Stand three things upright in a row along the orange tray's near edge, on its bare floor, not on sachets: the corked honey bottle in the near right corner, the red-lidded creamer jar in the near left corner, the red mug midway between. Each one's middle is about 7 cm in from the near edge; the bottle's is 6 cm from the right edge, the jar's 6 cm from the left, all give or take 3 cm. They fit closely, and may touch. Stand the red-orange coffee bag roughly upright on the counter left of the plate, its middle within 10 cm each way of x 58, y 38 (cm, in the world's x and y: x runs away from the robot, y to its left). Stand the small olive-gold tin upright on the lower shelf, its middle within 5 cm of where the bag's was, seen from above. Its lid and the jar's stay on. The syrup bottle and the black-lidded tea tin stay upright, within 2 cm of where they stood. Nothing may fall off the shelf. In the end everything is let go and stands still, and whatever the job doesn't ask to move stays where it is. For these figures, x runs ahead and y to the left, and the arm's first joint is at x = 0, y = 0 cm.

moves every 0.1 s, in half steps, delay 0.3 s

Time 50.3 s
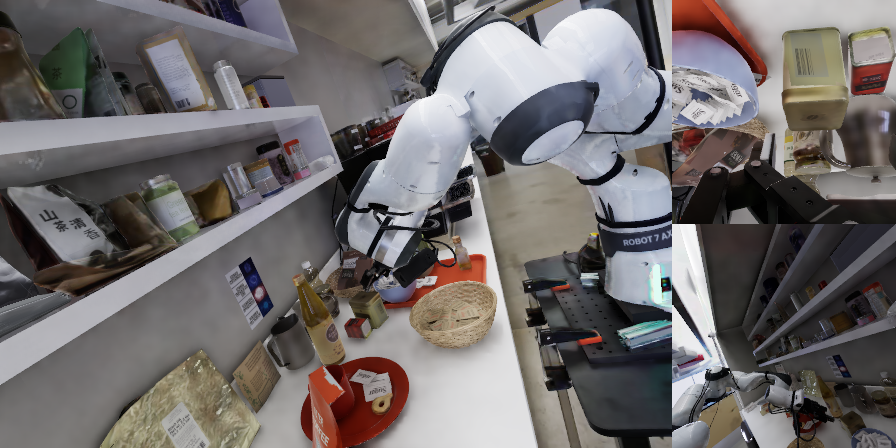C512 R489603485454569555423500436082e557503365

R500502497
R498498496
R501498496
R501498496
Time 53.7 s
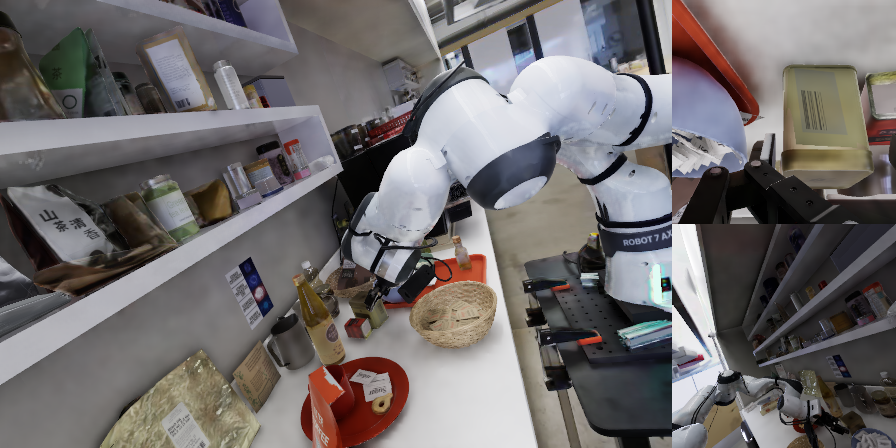C512 R484621492451573547431500427082e548516373

R488538518
R490534515
R494530513
R496526512
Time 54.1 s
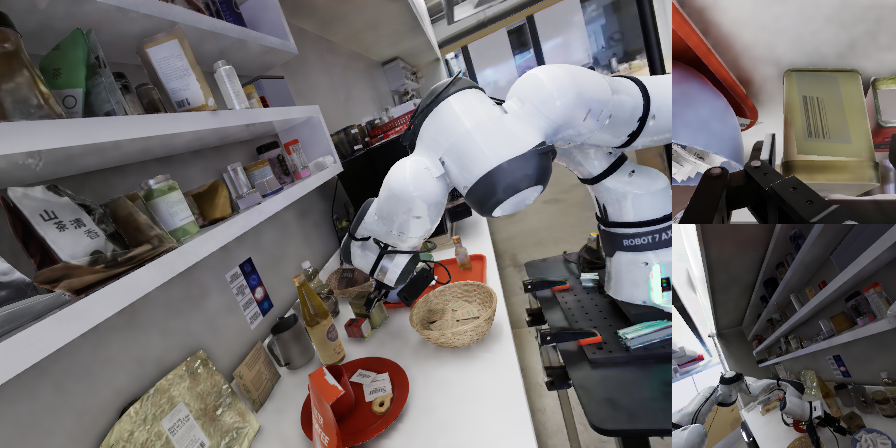C512 R483623493451573547431500427082e546518374

R496524512
R497522510
R498516509
R499510504
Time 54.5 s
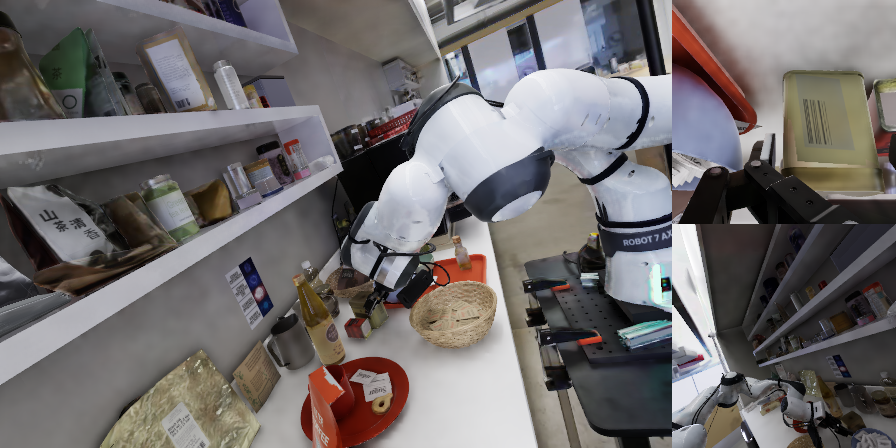C512 R482625494450573547432500427082e546520375

hold
R498498496
R498496496
R501494496
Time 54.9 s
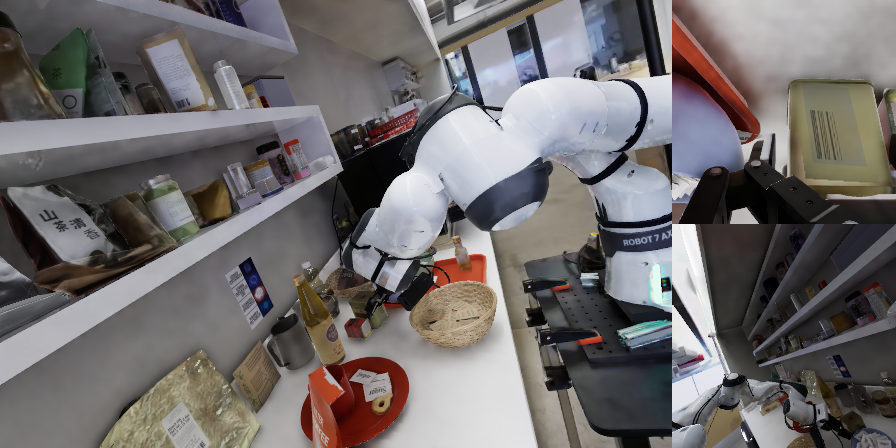C512 R482628496451573547432500427082e545523375

R503494497
R503494497
R503494497
R503494497
R503494497
R503494497
R503494497
R504494498
R503496500
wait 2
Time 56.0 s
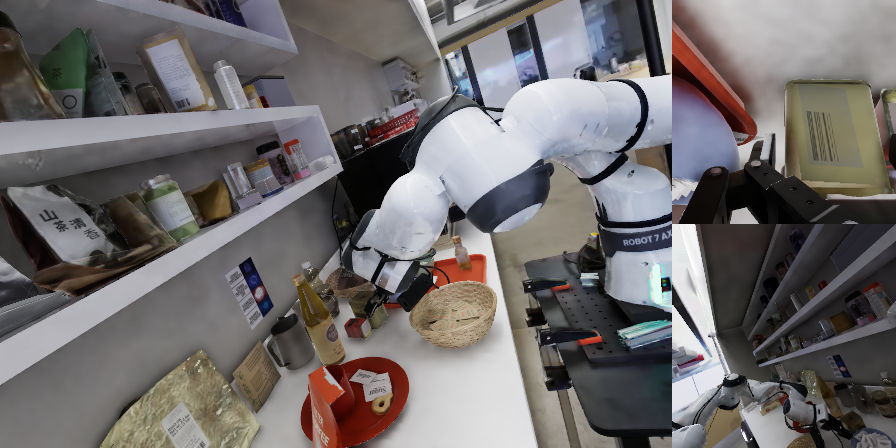C512 R482628495450573547432500427082e545524375

hold
hold
hold
R500500500501500498460
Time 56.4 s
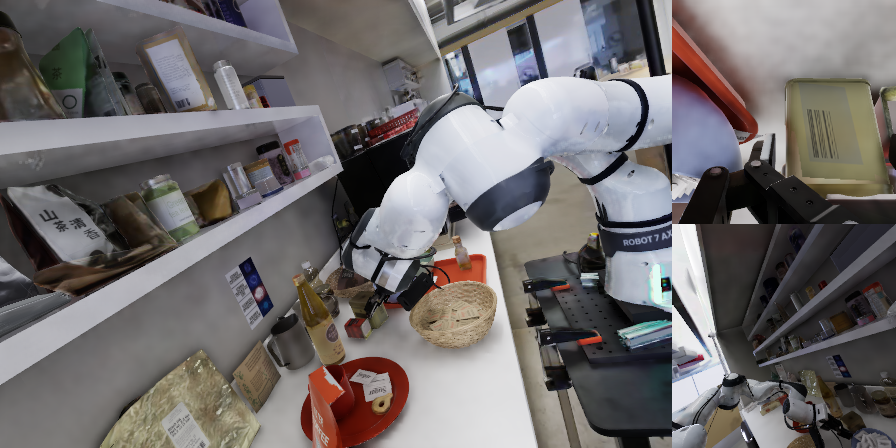C512 R482627495450573547431500427082e545523375

R500500500501500498460
R500500500501500498460
R500500500501500498460
R502500501501500498460
R502500501501500498460
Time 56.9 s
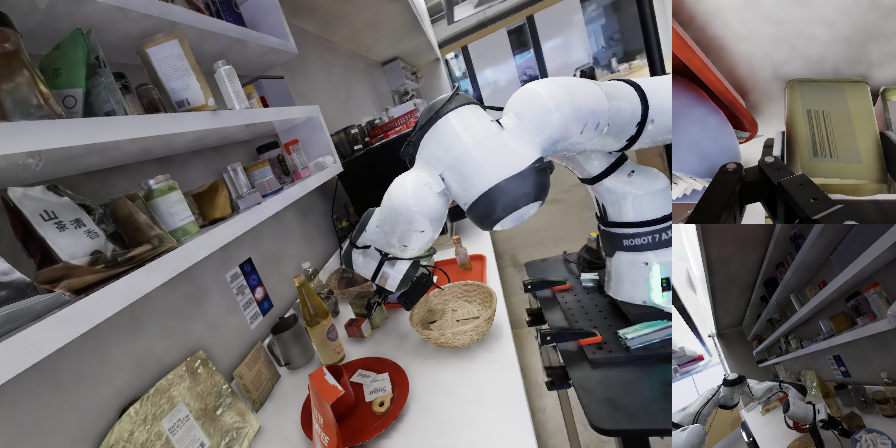C512 R482627495450573547431500427068e545523375

R502500501501500498460
hold
hold
hold
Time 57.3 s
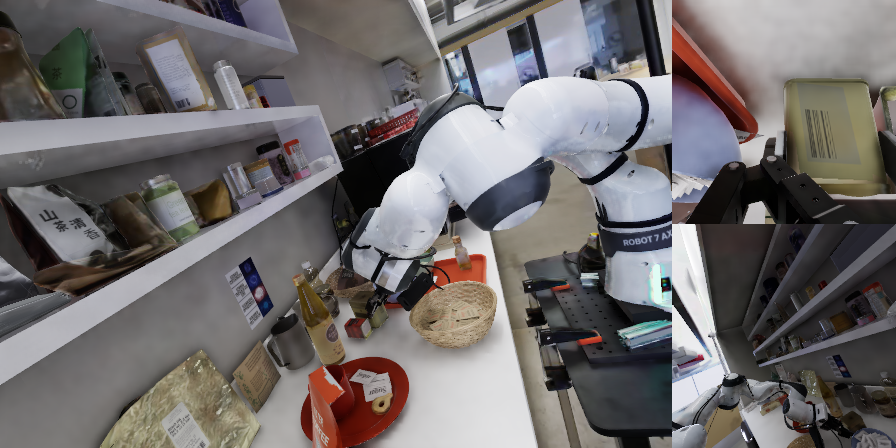C512 R482627495450573547431500427067e545523375

hold
R509474492
R520444485
R534402474
R546368465
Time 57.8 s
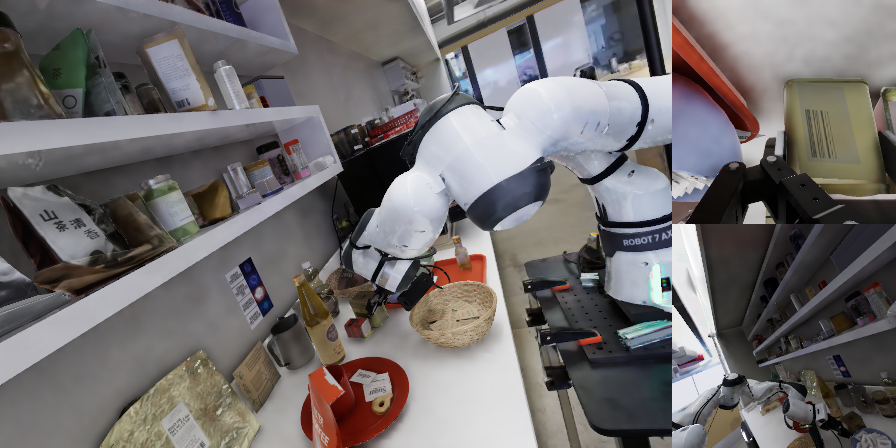C512 R482627495451573547431501427067e545522375

R551358459495500503490
R555364454491502505490
R547394458491502505490
R537422463489502507490
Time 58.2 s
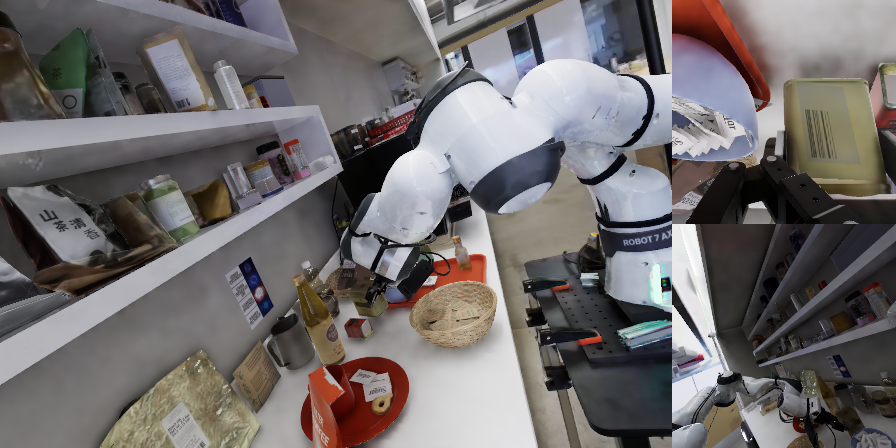C512 R486615494452573549432505427067e549515371

R524454473491500505490
R513476484493500505490
R503486493
R500488497
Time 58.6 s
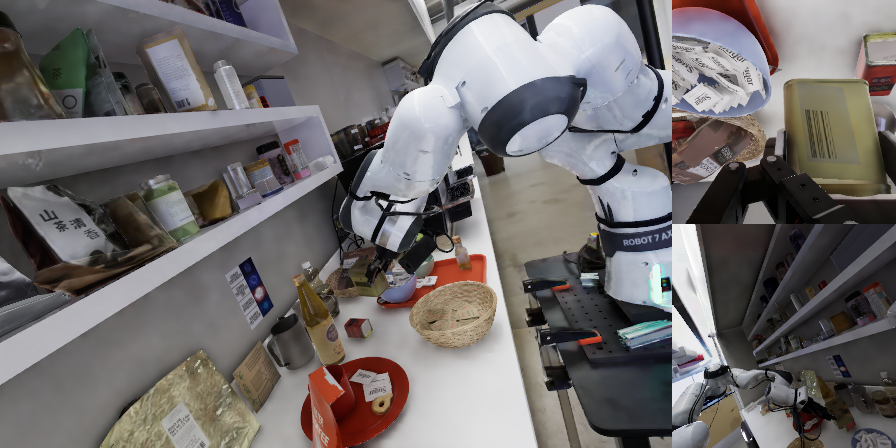C512 R492600489452573549431503427067e557499368

R496488499
R494488498
R494488498
R496490499
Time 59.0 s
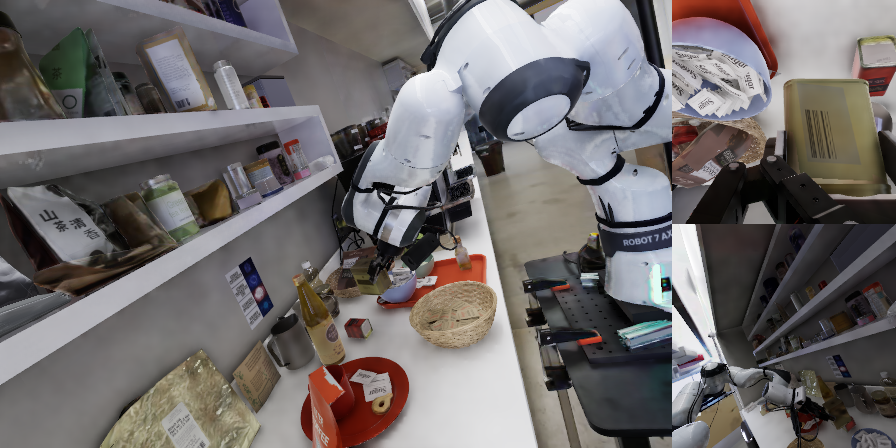C512 R494599488452574547431501428067e559496368

R498492499
R498498499
hold
hold
hold
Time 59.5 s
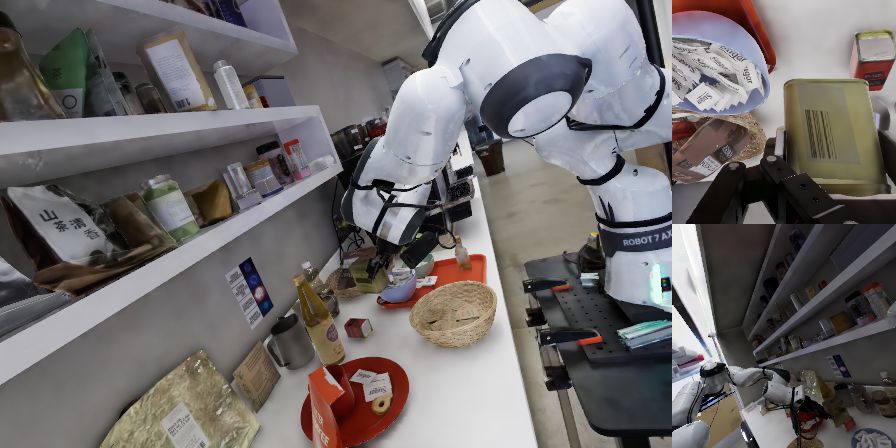C512 R494597488451573547431501427067e560495368

hold
R498472509500498500490
R501442518500496500490
R500400528498494499490
R501372534497494500490
